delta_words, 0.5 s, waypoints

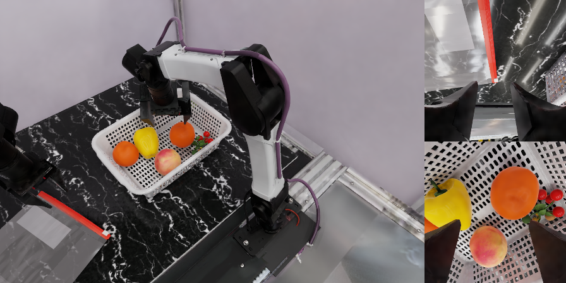R -131 579 564, -3 91 42, 99 -2 11, 87. L -383 583 318, 7 99 8, 54 -11 83, 44. Camera 698, 0 77 64, 100 0 0

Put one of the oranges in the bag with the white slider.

R right 2 up 9 tipnear 7 cw 3 open 1 L right 3 down 24 away 1 tipnear 8 ccw 2 tipleft 6 open 1
